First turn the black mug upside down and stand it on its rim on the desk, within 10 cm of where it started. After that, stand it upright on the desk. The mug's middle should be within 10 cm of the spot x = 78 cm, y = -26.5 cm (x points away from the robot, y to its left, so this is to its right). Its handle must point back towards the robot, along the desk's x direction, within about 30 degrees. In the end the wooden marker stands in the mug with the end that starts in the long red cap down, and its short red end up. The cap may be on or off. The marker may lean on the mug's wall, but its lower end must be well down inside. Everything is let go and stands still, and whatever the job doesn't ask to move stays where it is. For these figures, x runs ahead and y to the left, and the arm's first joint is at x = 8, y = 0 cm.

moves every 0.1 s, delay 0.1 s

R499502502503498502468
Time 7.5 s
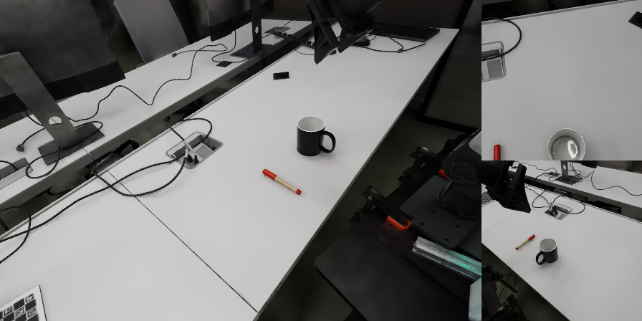C543 R541555390459568561582499557074

R497504504506496504468
R502519500507495505481
R508537495506493504500
R510539495503494502500
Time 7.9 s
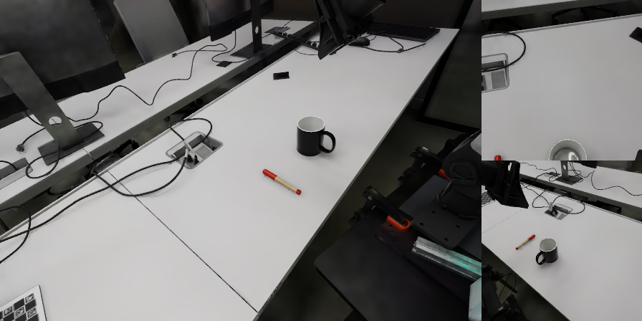C543 R541558390453561564580499560043

R510539496503494502500
R508536497505493503500
R511542494506493503500
R512546494506492503500
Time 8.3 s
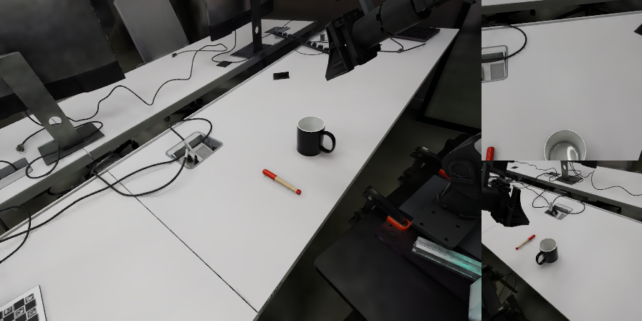C543 R546569388449557564578499562042

R510546495508491504500
R508541497508491504500
R506539500510491505500
R505538503513491506500
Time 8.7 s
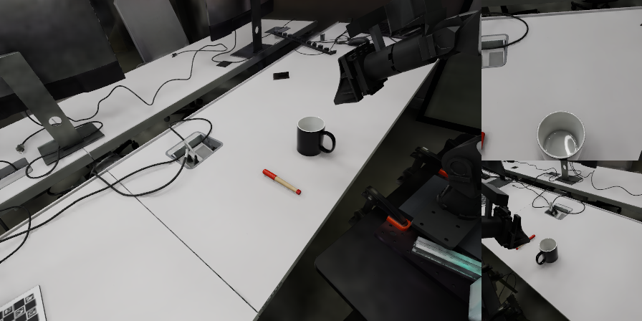C543 R550582386445553565576499565042

R505534503513491505500
R504535499508492503500
R501531499505493502500
R501533497502495501500
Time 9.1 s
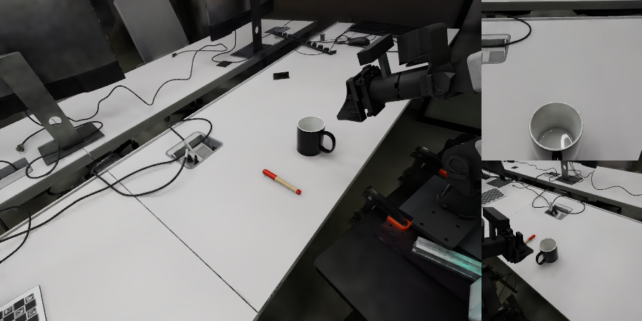C543 R553593386439544566573497569042

R503533494499496500500
R503527493499497500500
R503523493498498499500
R503522491496498499500
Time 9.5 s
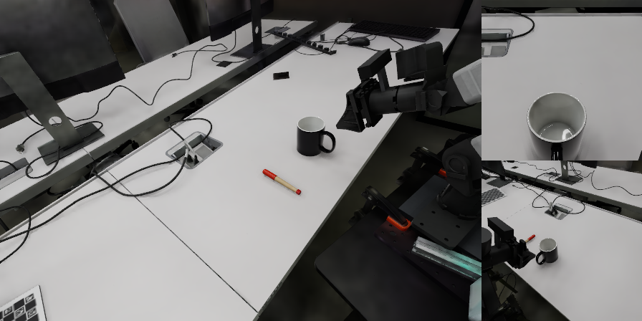C543 R553600386437543565571497570042

R504524489494499498500
R505526487493499498500
R505527485493499498500
R506528485492499498500
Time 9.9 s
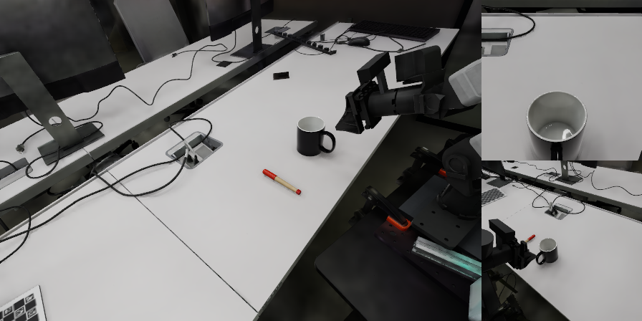C543 R553601387437543565571497571042

R506527485492499498500
R505524486493499498500
R504521486494499498500
R504519487494499498500
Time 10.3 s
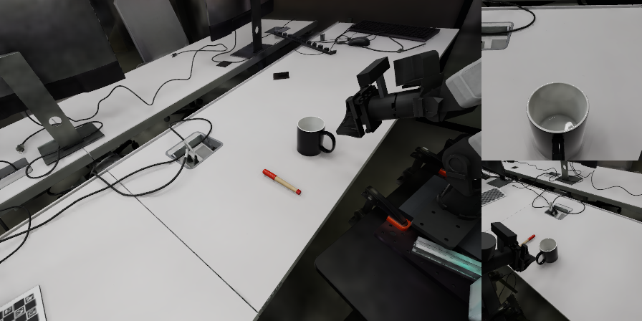C543 R554604386437545564571499571042

R504518487495499498500
R504518487494499498500
R504518487494499498500
R503516489495499498500
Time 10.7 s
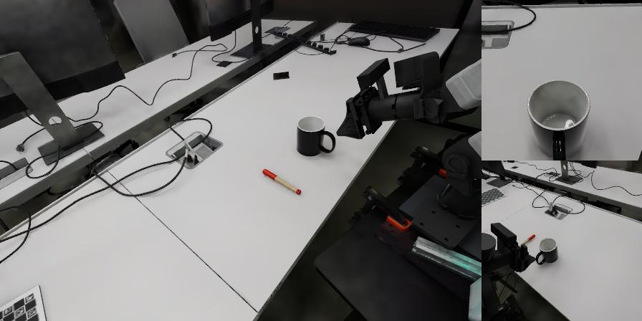C543 R554605385437546563571499571042

R503511492496499498500
R502505496
R501502499
R500502499
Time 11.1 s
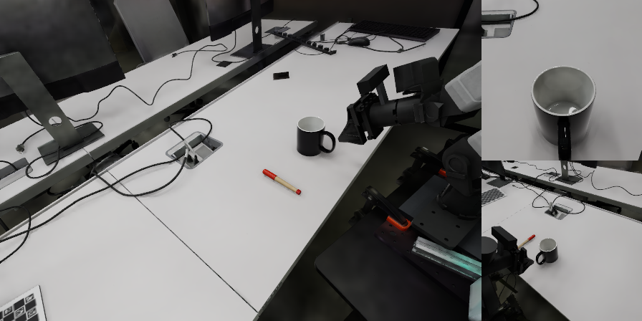C543 R555608383437548561570500572042

R500502499
R500502499
hold
hold
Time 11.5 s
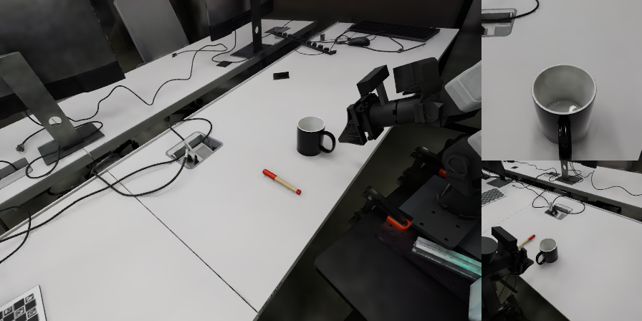C543 R555608382437549561570501572042

hold
R500498501
R500498501
R499498502
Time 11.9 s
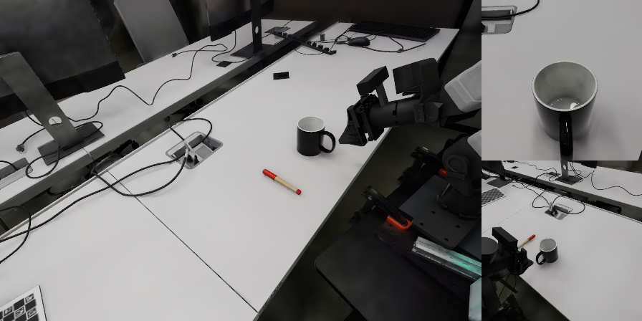C543 R555609382438550560570501572042

R499497502
R499497502
R499497502
R499497502
R499497502
R499497502
R500497502
R495487513509500504500
R491476523517499508500
R487480526519499510500
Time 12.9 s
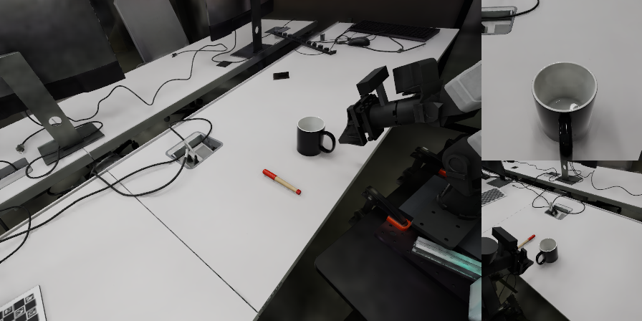C543 R554607384437546562570499572042

R486488524517499511500
R485499518513499511500
R484502515511499512500
R483504513508498511500
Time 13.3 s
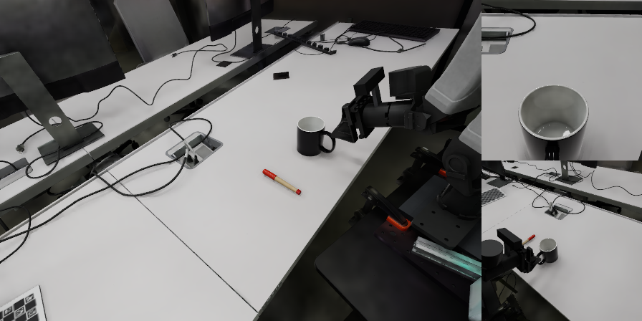C543 R552610390434538565570498572042

R481504510507498509500
R481499509506497508500
R484497509505498506500
R490493508505499505460
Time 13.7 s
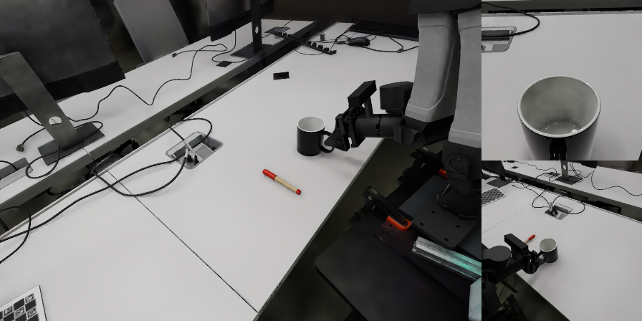C543 R548617392431535564568501573042

R494493504503500504460
R496495501502500503472
R497497501501500502488
R497497501501500502488
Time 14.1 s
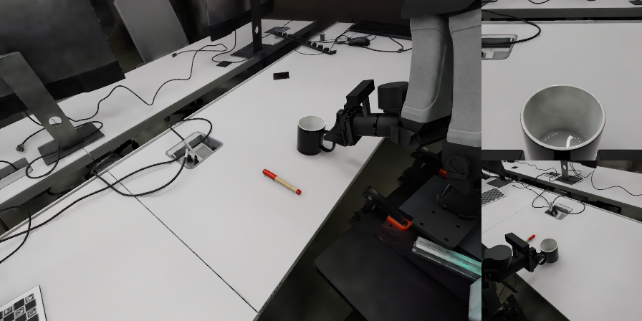C543 R546616393430532564568500574012

R497497500501500502488
R500501494496500500490
R503505487490500498490
R507503482486499495490
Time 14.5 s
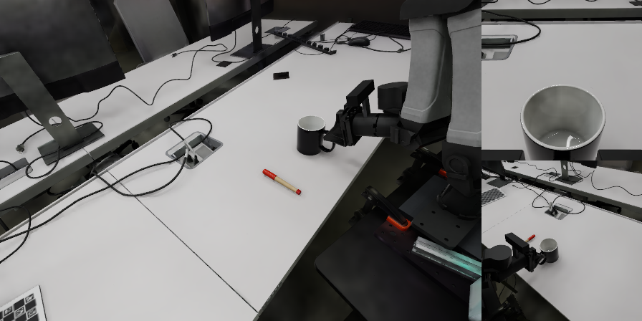C543 R546616393430532564568501573012

R510502479483498492490
R512498480484497490490
R513495483485496489490
R515491487486496487490
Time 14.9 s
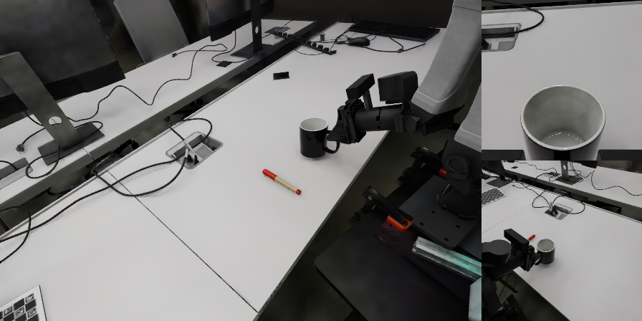C543 R548613389432543559567505574012

R517488489487495486490
R519485490487495484490
R521482491487494482490
R522480493487494480490
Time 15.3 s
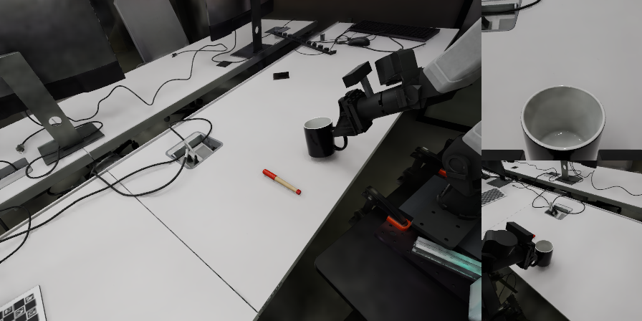C543 R551609388436558551566507575012

R524479495487495479490
R524480496487495478490
R525481495486495477490
R523486494484495476490
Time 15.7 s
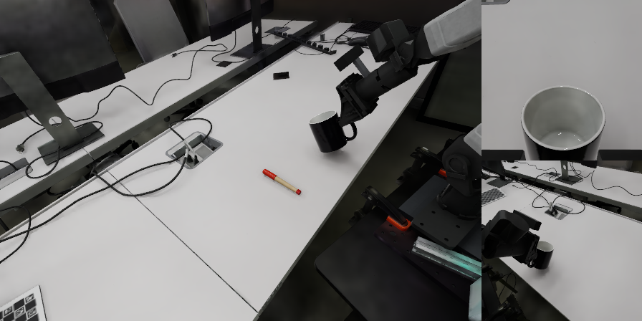C543 R556600390448576539564504577012

R523491492482495475490
R521494489482494475490
R520494488482494475490
R520493489482494474490
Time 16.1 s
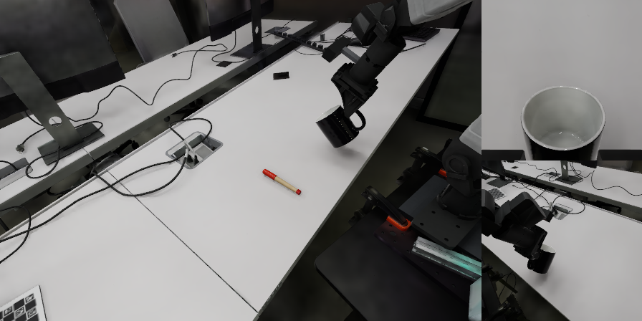C543 R560598392465590525561503579012

R520492490482494474490
R519493491483494474490
R519493490483494473490
R518495489483494473490
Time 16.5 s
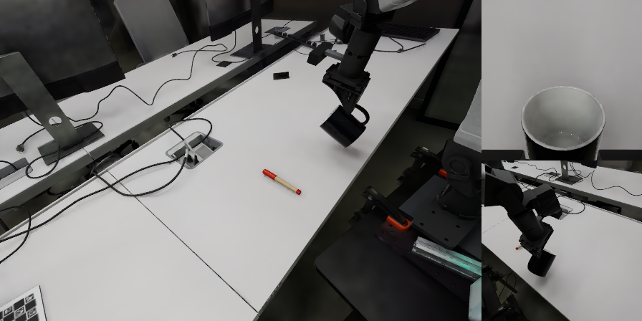C543 R560597393481598511558502581012

R518496490482494472490
R518499490482495472490
R517500490482496472490
R512504493486496476490
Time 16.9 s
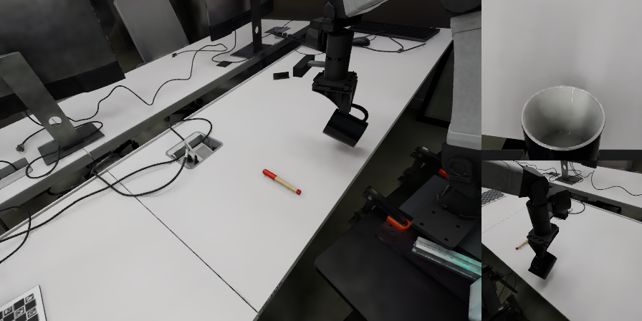C543 R560599396502600498554501584012

R509504494489497480490
R508503495492497484490
R510497494494498488490
R513497492494499490490
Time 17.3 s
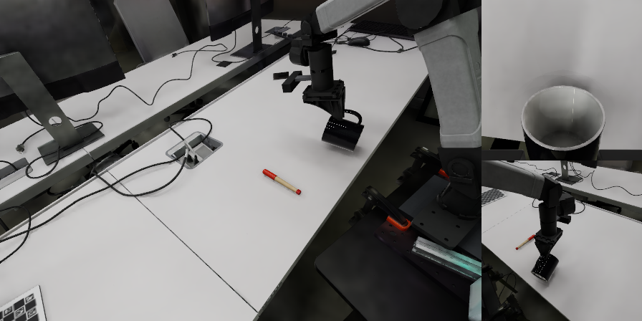C543 R557606398516598491551500586012

R516497489494499491490
R516499489494499491490
R516500488494499492490
R515499489495499492490
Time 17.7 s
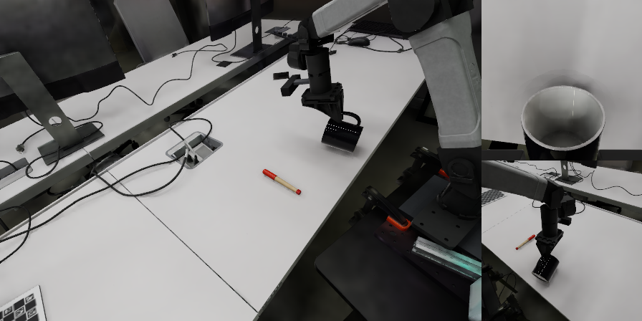C543 R557607398517598490551500586012

R516500487495499492490
R516502486494499492490
R517503485493499492490
R517501485493499492514
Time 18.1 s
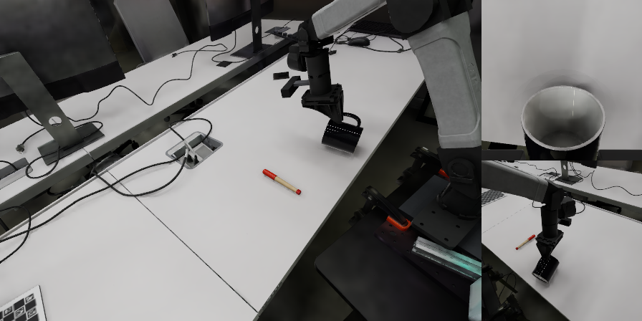C543 R558608398517598490551500586012

R516500486494499492513
R516500486494499492513
R515500485493500493500
R514501485493500493500
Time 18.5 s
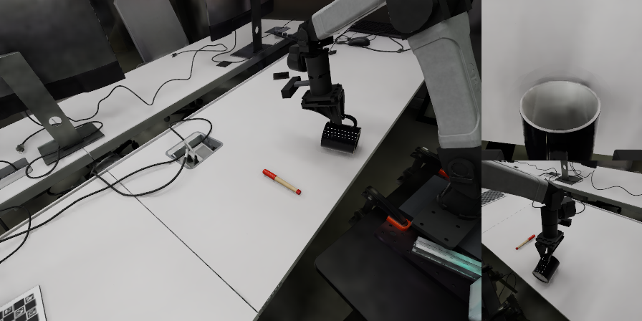C543 R558608398519598491550499586026

R512501486494500494500
R509501490495500496500
R505499495497500498500
R502497499
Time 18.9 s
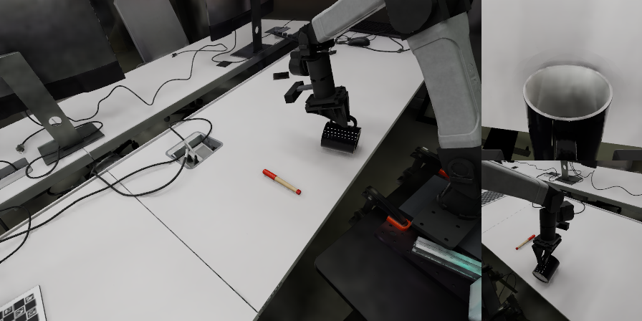C543 R561608395524596485550501587026

R500497501
R499498502
R498498503
R498498504
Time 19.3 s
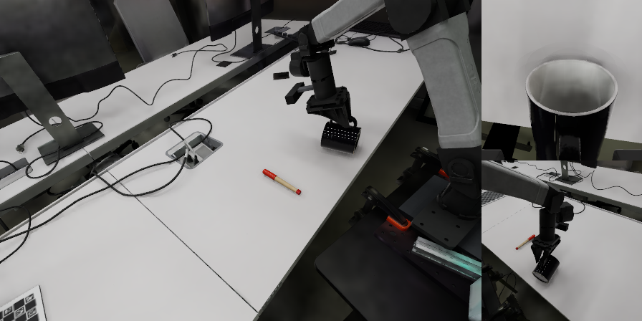C543 R562607394525595484550501587026

R498498503
R498498503
R498498503
R498498503
R498498503
R498499503
R498499503
R498499503
R498499503
R498499503
R498499502
R498499501
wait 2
R495502505503500505521
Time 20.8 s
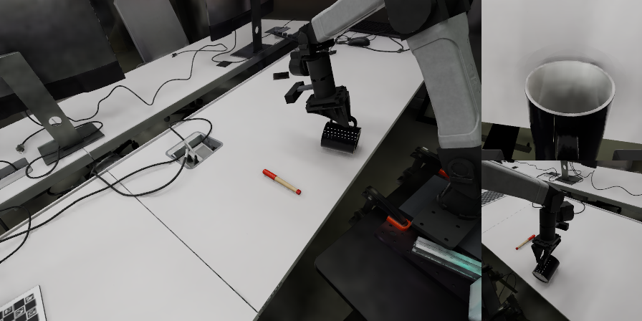C543 R562607394525596484550501587026

R490504509505499509521
R486504512509499515511
R484503513512498520500
R486499511514498524500
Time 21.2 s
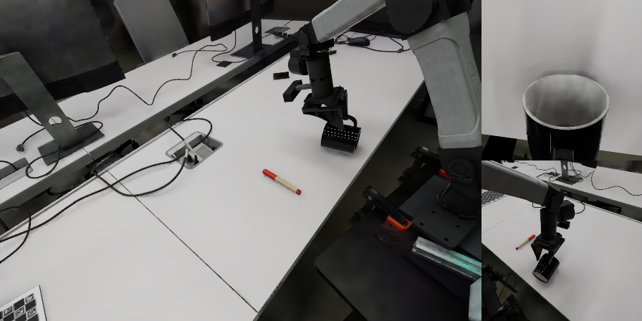C543 R559609396519598489549500587047

R487496513516499526500
R486496514516498528500
R484496515516498528500
R483497514516497528500
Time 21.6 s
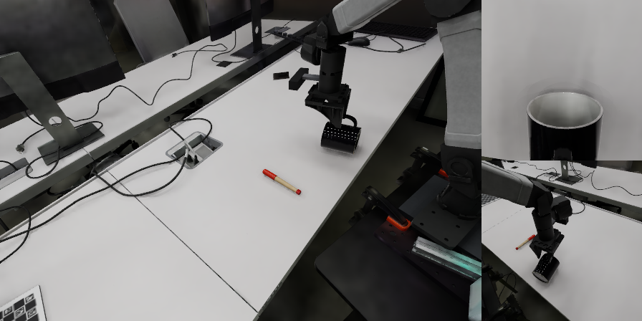C543 R557608398493600504550500587047

R483497513517497528500
R483495513517497528500
R483493514518497528500
R484491514518497529500
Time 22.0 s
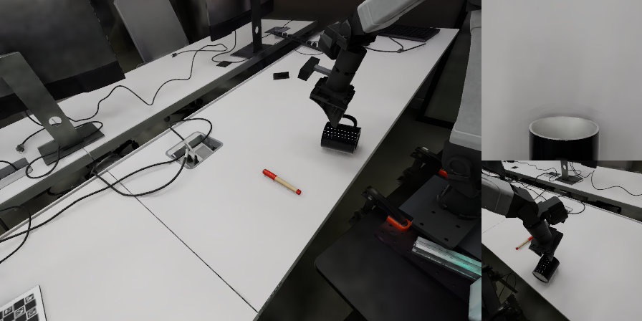C543 R555608400472595515550501586047

R484491513519496529500
R487489510519496528500
R488487509519496528500
R490484508520496528500
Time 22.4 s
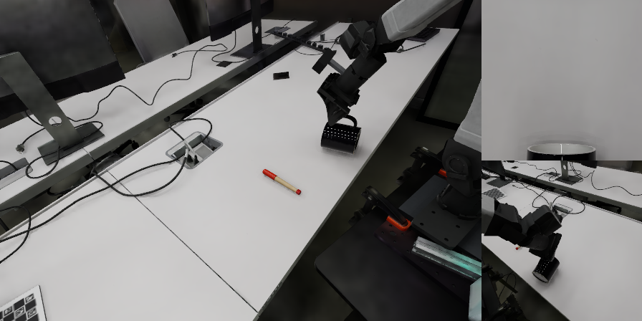C543 R553608402449581529551502586047

R491482508521496528500
R491480507521496527500
R491478507521496527500
R492476506521496527500
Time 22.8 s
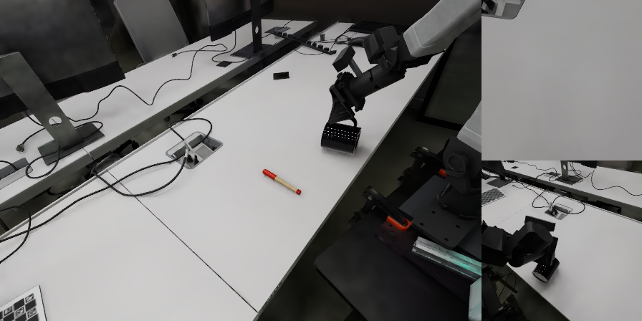C543 R552606403429558541550500587047

R494475505522497527500
R497480501519497525500
R498487497515497523500
R498497493509497518500
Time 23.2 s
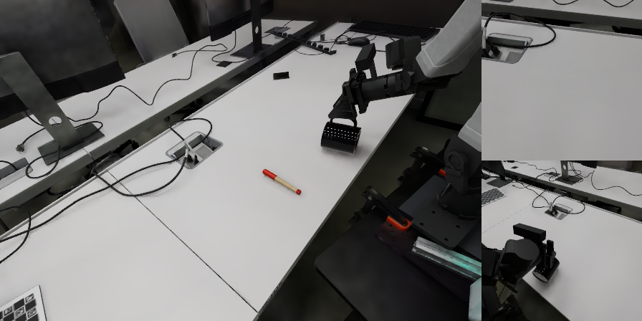C543 R552602405420534549551496586047

R498500490505498514500
R498499491504498510500
R499498492503498507500
R500502491500499505500
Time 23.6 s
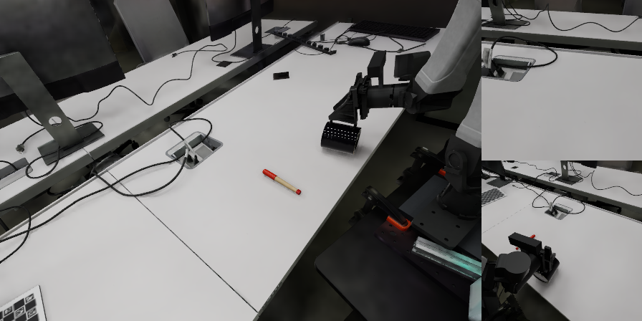C543 R552603404416521550550498586047

R501507489498499503500
R501513487495500503500
R502515486494500503500
R501513487494500502500
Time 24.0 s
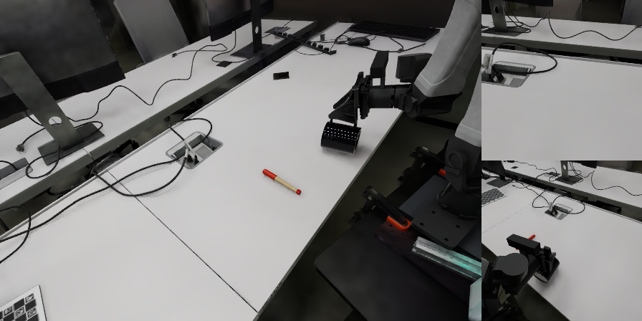C543 R552602404415518550550497586047

R501509489495500502500
R501507490496500501500
R501507490496500501500
R501508490496500501500
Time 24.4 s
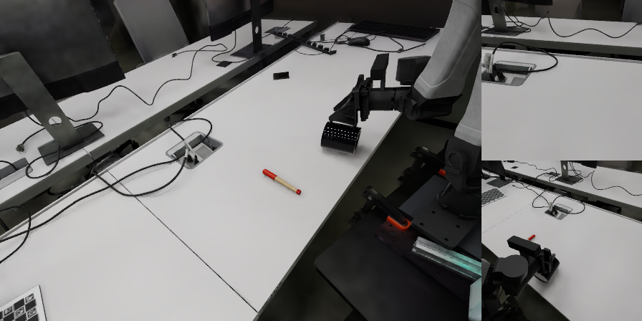C543 R552603403415518550551499586047

R501507491496500501500
R500505494
R500502497
hold
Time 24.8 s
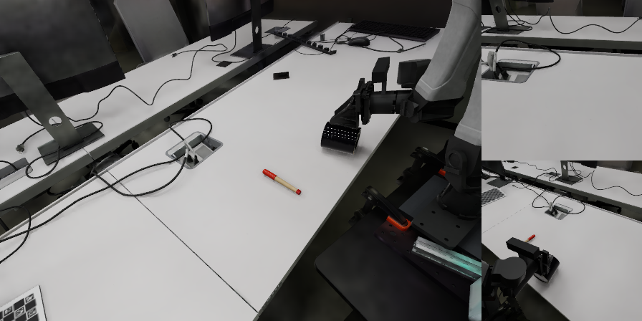C543 R552605401415519549551502586047

hold
hold
R500501500500500500460
R500501500500500500460
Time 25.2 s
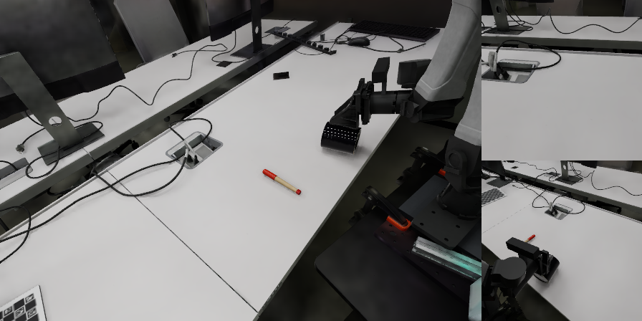C543 R552605401415519549551502586033

R500501500500500500467
R500500500500500500487
R500500500500500500487
R500500500500500500487
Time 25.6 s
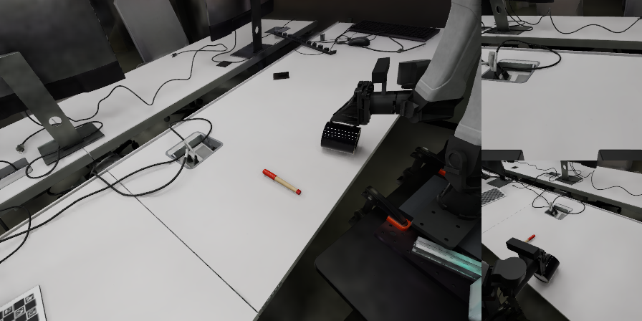C543 R552605401415519549550502586013

R501509496495500497490
R501517493490500494490
R499520492486499489490
R497523491481498485490
R493522493479497479490
R490521493479497475490
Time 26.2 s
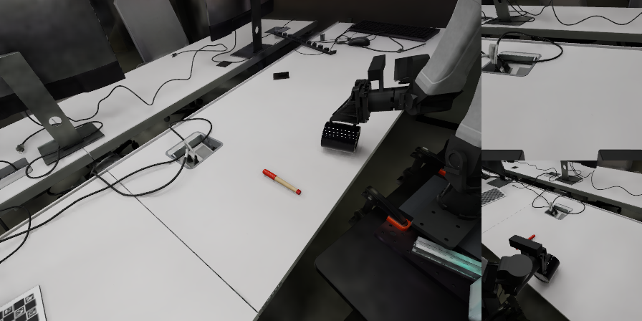C543 R552605402415526546548502588012

R489520494479496472490
R490519494480496470490
R492520493481496468490
R493520491482495467490
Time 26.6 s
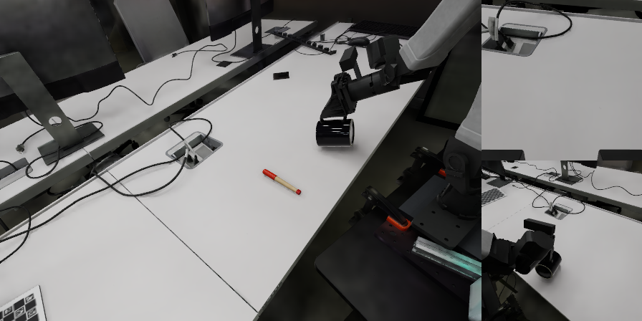C543 R544605406421551535542503591012

R494521492483495466490
R495520492484494466490
R496521491485494466490
R497521490486493465490
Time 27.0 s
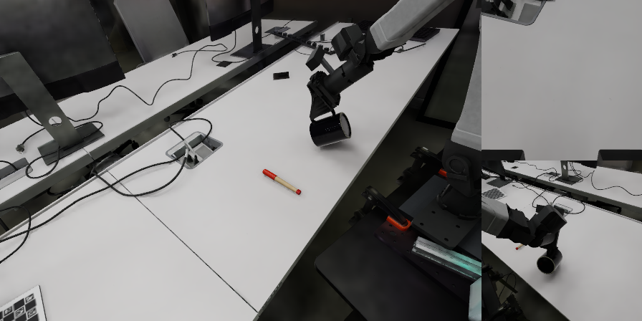C543 R538607408433570525537503593012

R498522488487493465490
R499522487488492465490
R502522486489492465490
R503522486489492465490
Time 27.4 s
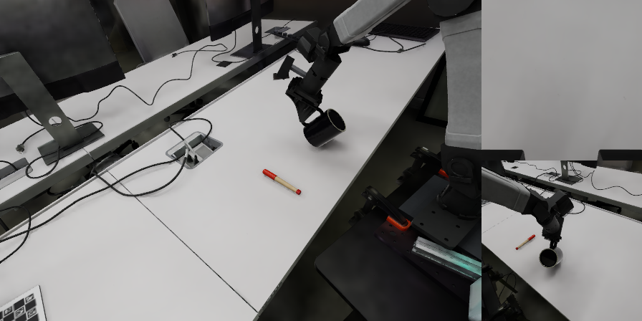C543 R531611410453587514531502595012

R505522485489491464490
R506522484489491464490
R508522483490491464490
R509521482491491464490
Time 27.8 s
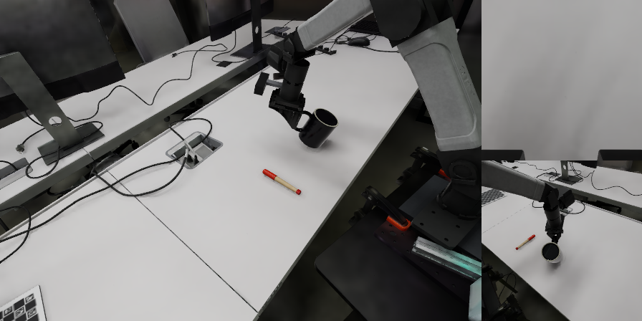C543 R525618410481598504523501597012

R509520483492491467490
R509518485493492470490
R512511487494494477490
R511507490495496482490
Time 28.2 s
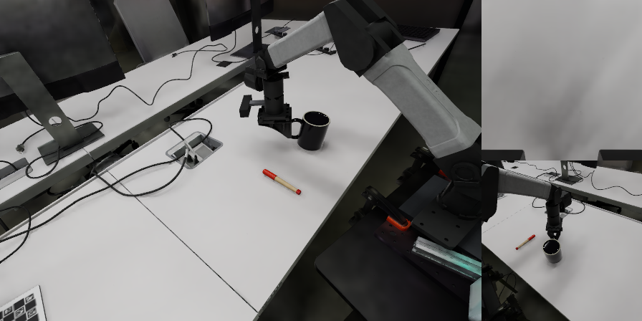C543 R522624408502600499515500599012

R507504492497497486490
R505502496498497488490
R502501497499497490490
R500500498500497492490
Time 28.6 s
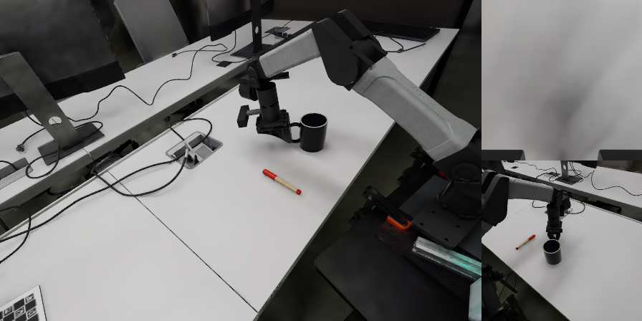C543 R523628407512599496514502599012

R499500498500497494490
R499499498500497495490
R499499498501497496490
R499499498501497497530
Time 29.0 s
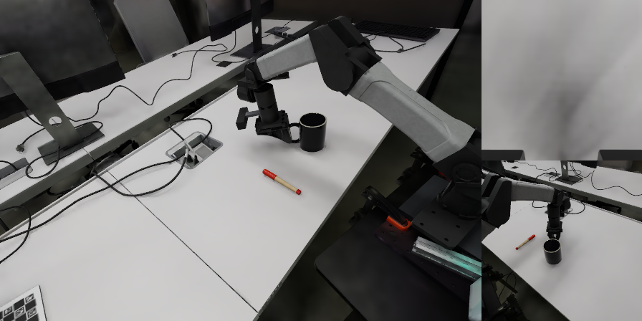C543 R523628407515599496513502599012

R499499498501497497530
R499499498501497497527
R499499498501497496506
R499499498500497497500
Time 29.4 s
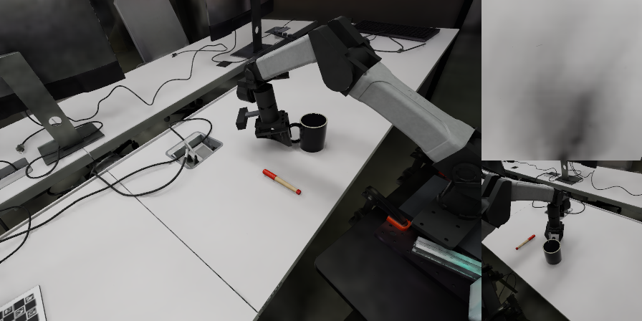C543 R522628407516599497512501599043

R500499499500498498500
R501497500
R505495501
R507494501
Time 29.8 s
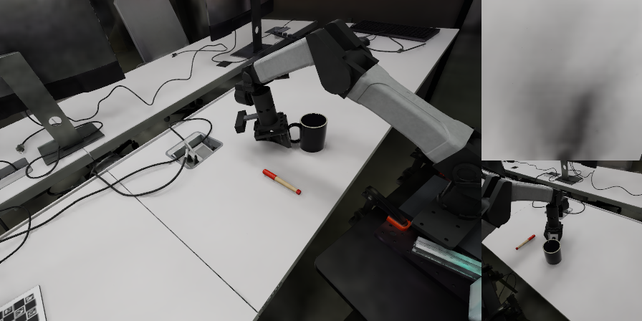C543 R522629406518598497511501599043

R506495501
R505495501
R502493502
R501493502
